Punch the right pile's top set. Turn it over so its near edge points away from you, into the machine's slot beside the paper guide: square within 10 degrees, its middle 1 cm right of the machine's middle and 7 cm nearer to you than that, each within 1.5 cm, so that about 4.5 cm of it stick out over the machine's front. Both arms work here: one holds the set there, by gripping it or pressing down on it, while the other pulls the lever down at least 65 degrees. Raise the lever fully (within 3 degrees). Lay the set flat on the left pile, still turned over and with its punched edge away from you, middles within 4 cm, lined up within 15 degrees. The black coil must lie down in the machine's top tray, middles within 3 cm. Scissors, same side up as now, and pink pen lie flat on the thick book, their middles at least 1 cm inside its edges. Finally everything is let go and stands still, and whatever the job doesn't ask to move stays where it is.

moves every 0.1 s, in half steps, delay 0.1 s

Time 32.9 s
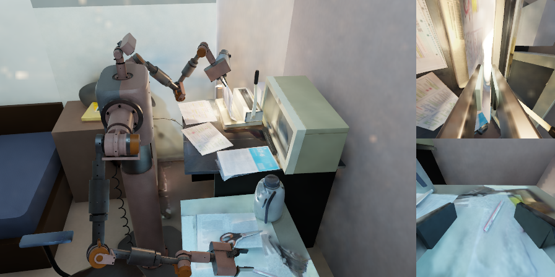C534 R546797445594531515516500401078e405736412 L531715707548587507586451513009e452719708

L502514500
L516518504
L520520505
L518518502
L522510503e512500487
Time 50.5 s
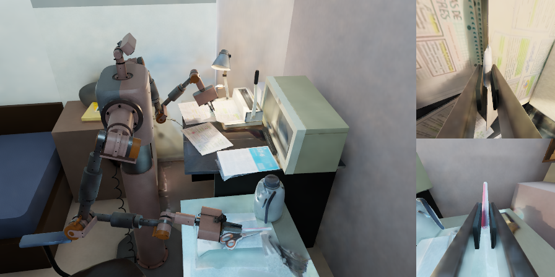C534 R534752449599514490490501400009e378745457 L510759704540591507590459514009e424748685

hold
hold
R505498509502498498493e504502499
R521500537508494497493e520510503
R543502574517490496493e541522514
R563496617523484495493e563532525
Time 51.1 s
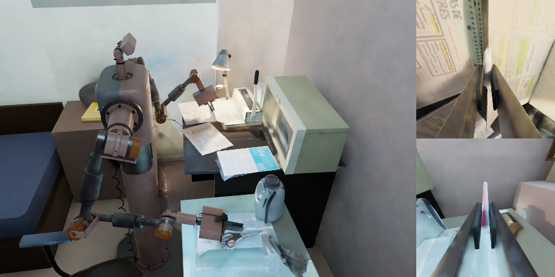C534 R537753453599514493492504400009e381747458 L510759704540591507590459514009e424748685

R578486656527478496493e584536533
R587472693529470494493e604538540
R587452724529466492493e619534544
R583430753531460492493e635526548
R569412770523454491493e645516550
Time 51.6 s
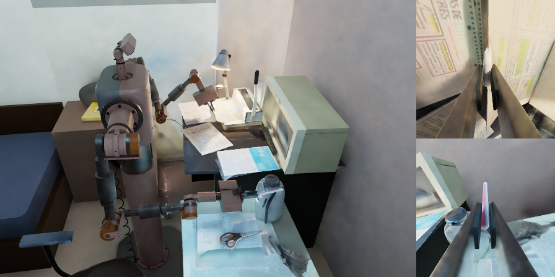C534 R558746501598508520517530406009e406755467 L510759704540591507590459514009e424748685

R547396779517452490493e652502553
R525386780512450489493e654488553
R500384770504450486493e654474553
R482386752496452485493e651460550
R466404727490456487493e643448547
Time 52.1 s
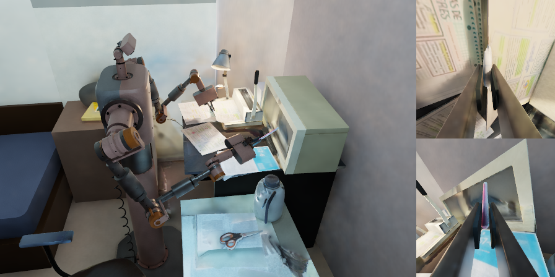C534 R565720572580496560558537427009e444753480 L510759704540591507590459514009e424748685

R457420702486462486493e631438544
R457440670480468483493e616434538
R461452638480474483493e600432534
R467466609480478485493e583436529
R477478580482484487493e564444523
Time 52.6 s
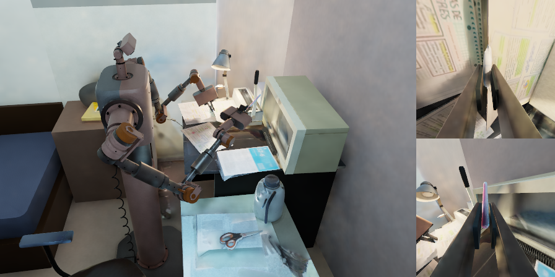C534 R555704617557498582581519444009e473738490 L510759704540591507590459514009e424748685

R487486555487490492493e546458516
R492492529493496495493e525474509
R497496510e510490503
hold
hold
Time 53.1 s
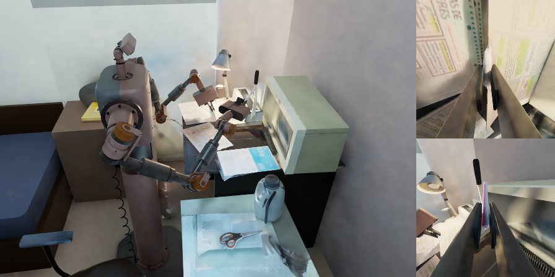C534 R552701627552502585585511448009e483730494 L510759704540591507590459514009e424748685

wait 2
R513492522
R527484542
R532480551
R532480551
R530482548
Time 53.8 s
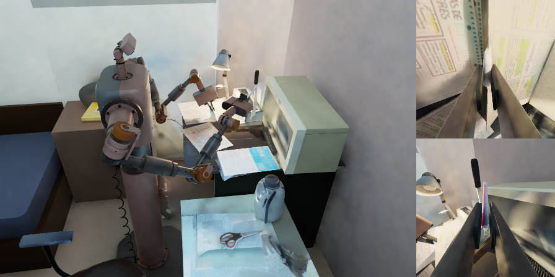C534 R558699635552503585585511448009e486723500 L510759704540591507590459514009e424748685

R530482548
R530482548
R532482549
R514488532497496494493
R496496514495494491493
